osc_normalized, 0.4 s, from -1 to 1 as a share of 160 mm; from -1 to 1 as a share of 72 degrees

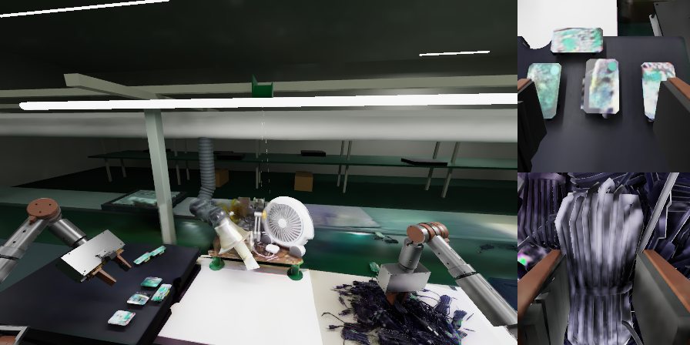R 650 -499 80, 6 0 -100, 9 -100 0, 27. L 613 473 216, -7 -71 -70, -100 10 0, 49. Base. Camera 132 2 693, 97 1 -25, 1 -100 0

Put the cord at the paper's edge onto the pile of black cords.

[-0.013, 0.012, -0.054, 0.000, 0.006, 0.004, 1.00, 0.000, 0.000, 0.000, 0.000, 0.000, 0.000, -0.37, 0.000, 0.000, 0.000]
